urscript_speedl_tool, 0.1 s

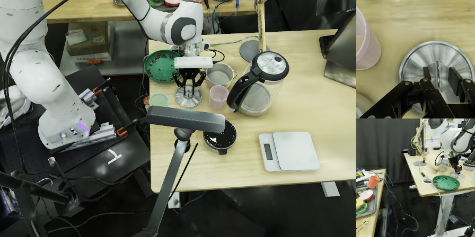R 51 804 534, 1 88 -47, -100 0 -2, 32. Camera 836, 1 89 45, 100 -1 0

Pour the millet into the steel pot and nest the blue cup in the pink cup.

speedl(in_tool([0.059, 0.134, -0.074, -0.04, 0.47, 0.00]), a=5)
rq_move(114)
